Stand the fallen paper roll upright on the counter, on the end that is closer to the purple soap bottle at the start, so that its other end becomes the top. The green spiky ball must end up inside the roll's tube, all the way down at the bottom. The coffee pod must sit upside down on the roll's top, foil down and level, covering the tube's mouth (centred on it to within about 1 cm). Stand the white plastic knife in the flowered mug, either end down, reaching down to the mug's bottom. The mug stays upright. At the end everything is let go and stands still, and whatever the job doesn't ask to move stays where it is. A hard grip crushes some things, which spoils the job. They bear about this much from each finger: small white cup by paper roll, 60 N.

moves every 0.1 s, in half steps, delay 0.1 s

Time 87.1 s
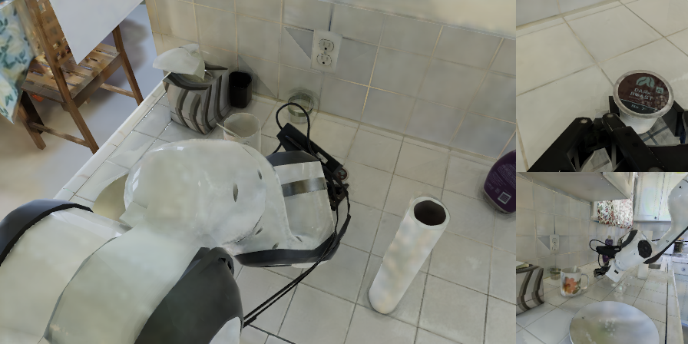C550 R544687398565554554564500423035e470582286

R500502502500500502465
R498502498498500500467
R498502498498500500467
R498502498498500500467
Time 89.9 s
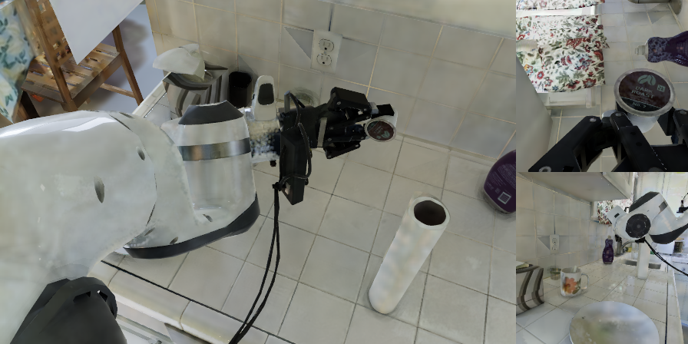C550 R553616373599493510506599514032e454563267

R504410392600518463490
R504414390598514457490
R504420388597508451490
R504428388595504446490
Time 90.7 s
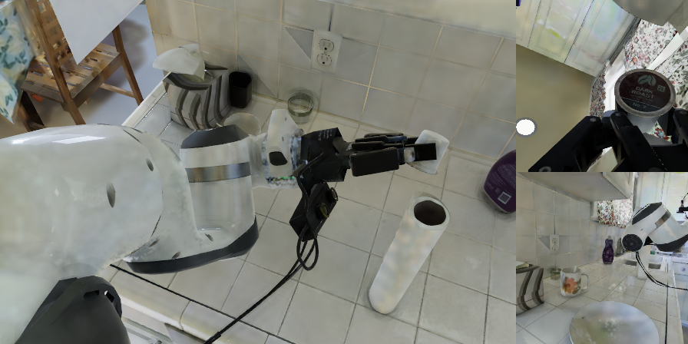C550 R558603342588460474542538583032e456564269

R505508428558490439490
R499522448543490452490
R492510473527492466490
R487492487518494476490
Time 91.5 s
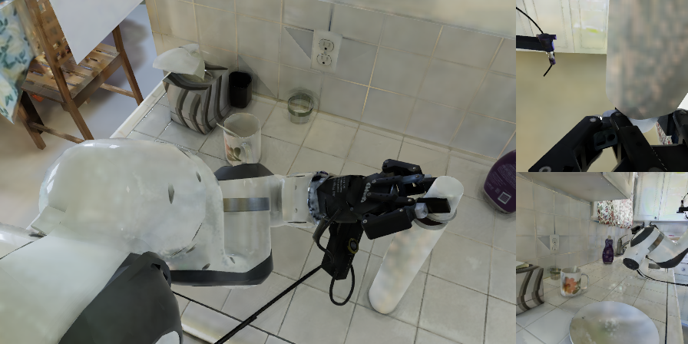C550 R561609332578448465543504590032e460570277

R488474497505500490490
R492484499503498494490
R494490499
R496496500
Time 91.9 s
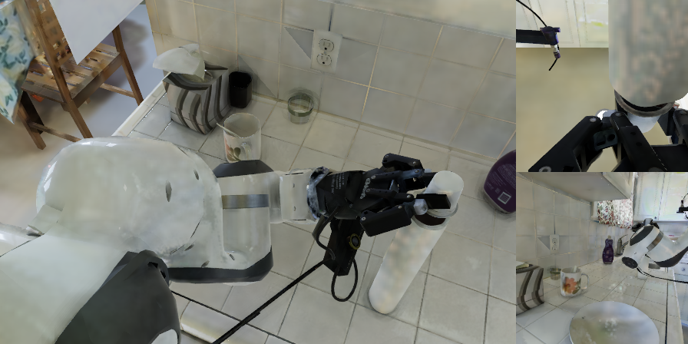C550 R559606332576446464543500590032e460570277

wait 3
R500504500
R498508500
R498518500
R498526502
R498532502
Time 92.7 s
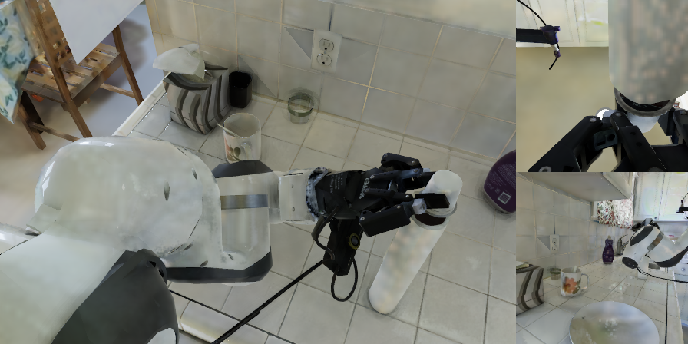C550 R559607332576446464543500590032e459570277

R498538502
R498536502
R498532502
R498524500
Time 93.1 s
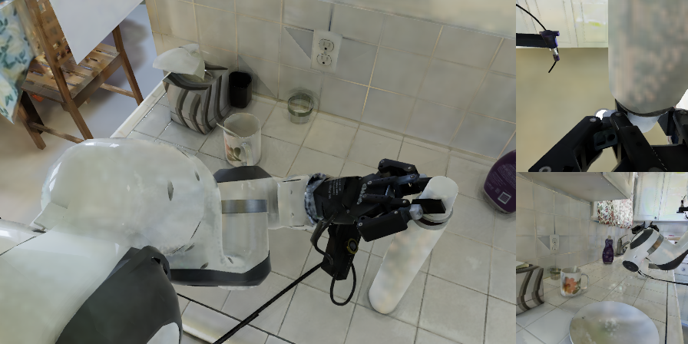C550 R559610332576445465542501591032e460571278

R498518500
R498514500
R498512500
R498512500502504500540
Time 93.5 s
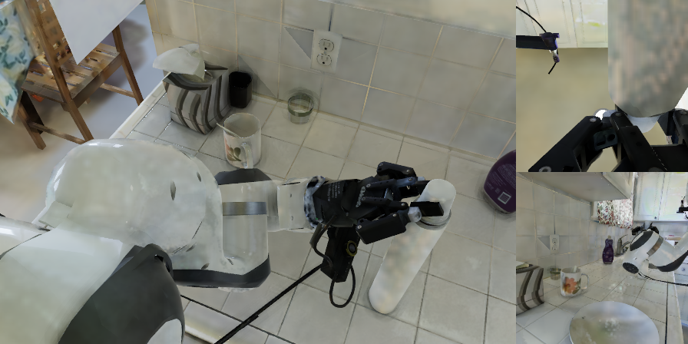C550 R559611332576445466542501591032e460571279

R498512500502504500540
R498510502500502500540
R500508504500502500536
R502506504502502500527
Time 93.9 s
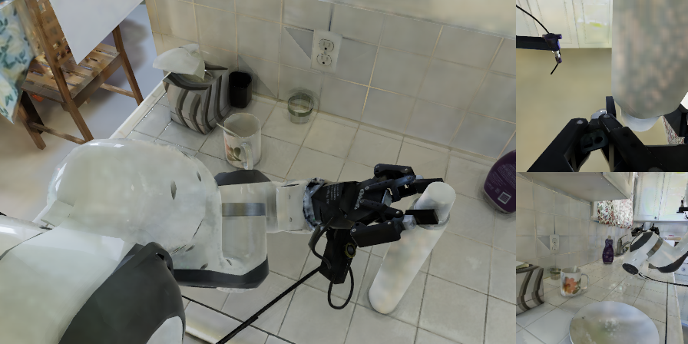C550 R558612331576445465542501591059e460572279

R502502504502500500518
R487500511502500500509
R470498515
R444498525
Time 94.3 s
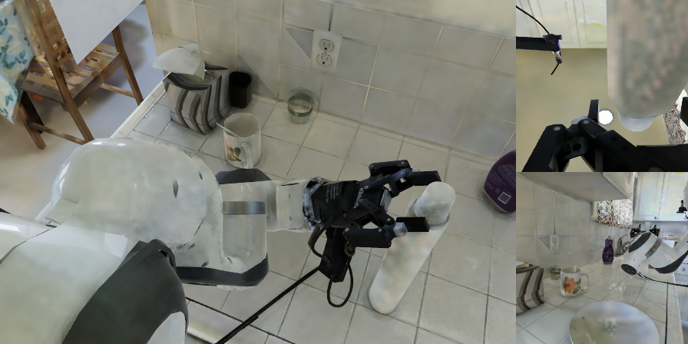C550 R557613333576446464543500590077e459572281

R423496535
R412496540
R412494542
R431494534
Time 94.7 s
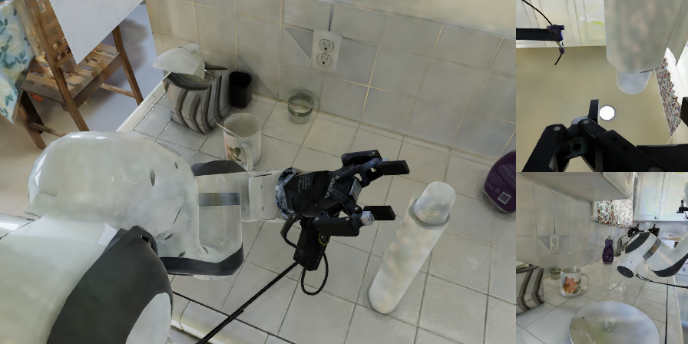C550 R545612338576446464542498591077e456573282

R447494527
R475496514
R491496505496504502500
R502496500496504502500
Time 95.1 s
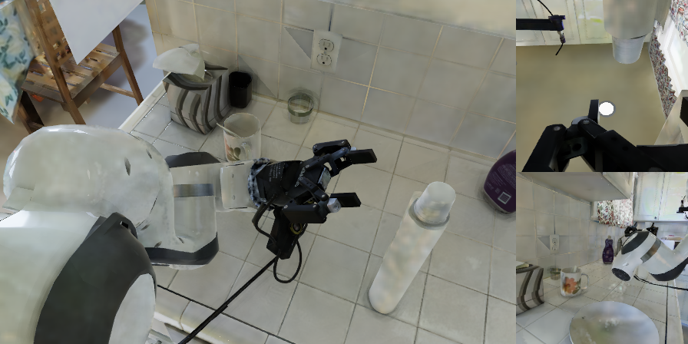C550 R538612342576446464542498591077e453573283

R504496500
R504496500
R504496498
R504496498
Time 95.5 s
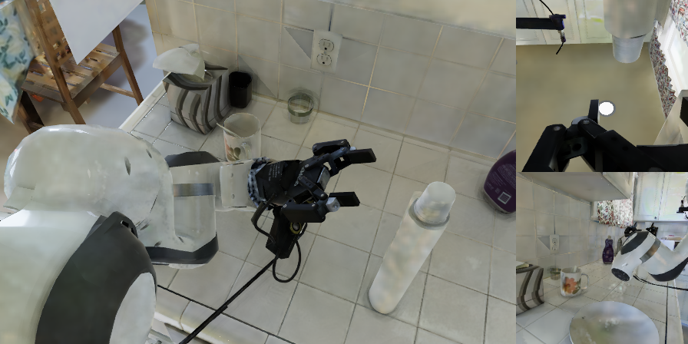C550 R538612342576446464542499591077e453573283

R504496498
hold
hold
hold
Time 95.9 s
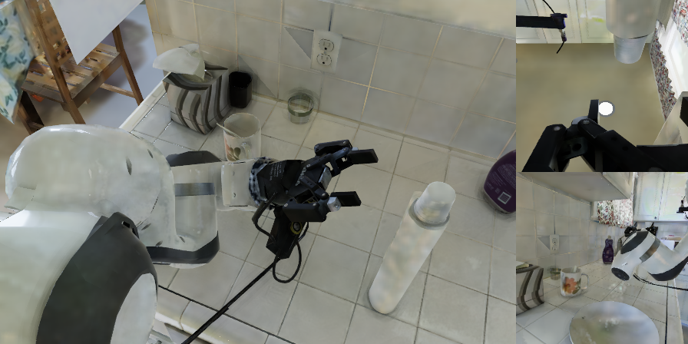C550 R538612341576446463544500590077e454573283

hold
hold
hold
hold
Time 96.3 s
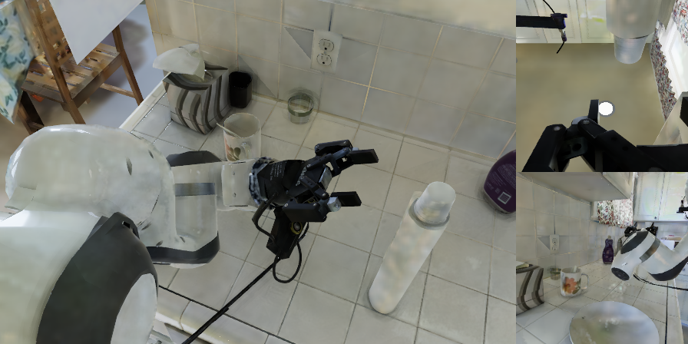C550 R538612341576446463544500590077e454573283

hold
hold
hold
hold
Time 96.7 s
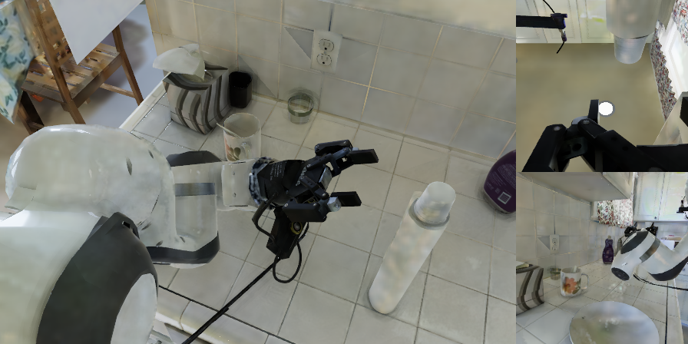C550 R538612341576446463543500590077e454573283

hold
hold
hold
hold
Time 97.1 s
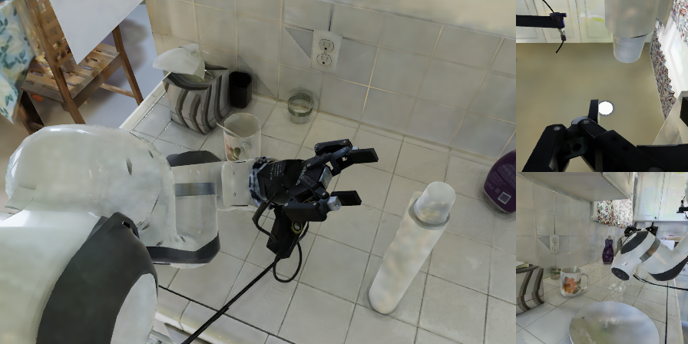C550 R538612342576446464543500590077e454573283

done
